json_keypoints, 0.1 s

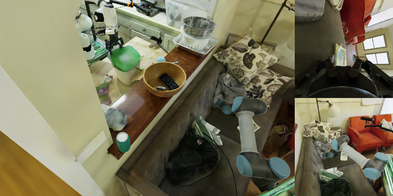R 517 -419 184, -66 -66 -35, -44 -3 90, 66. Camera -43 844 1726, 58 -24 -78, -38 -92 0
{"arm": {"points": [596.2, -340.1, 226.2, 535.6, -418.2, 145.8, 497.6, -420.6, 222.5]}}

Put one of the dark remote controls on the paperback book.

{"arm": {"points": [597.3, -339.3, 246.3, 537.0, -417.5, 165.6, 498.6, -419.9, 242.5]}}
